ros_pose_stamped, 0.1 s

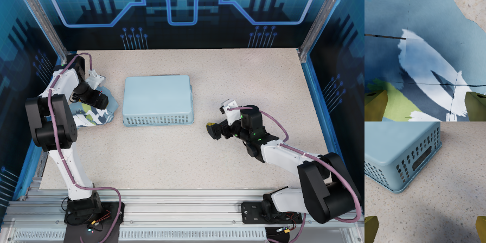R 324 -142 101, 70 50 -52, 58 -82 -1, 93. L 423 361 66, 19 -3 -98, -36 -93 -4, 73. Camera -171 -11 943, 50 1 -87, 0 -100 -1
right_pose: {position: {x: 0.3240, y: -0.1418, z: 0.1014}, orientation: {x: -0.831, y: -0.259, z: -0.466, w: 0.154}}
right_gripper: {position: 0.0929}
left_pose: {position: {x: 0.4234, y: 0.3612, z: 0.0655}, orientation: {x: -0.978, y: 0.185, z: -0.095, w: 0.000}}
left_gripper: {position: 0.0734}

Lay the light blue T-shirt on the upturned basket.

left_pose: {position: {x: 0.4225, y: 0.3585, z: 0.0363}, orientation: {x: -0.978, y: 0.188, z: -0.085, w: -0.015}}
left_gripper: {position: 0.0726}
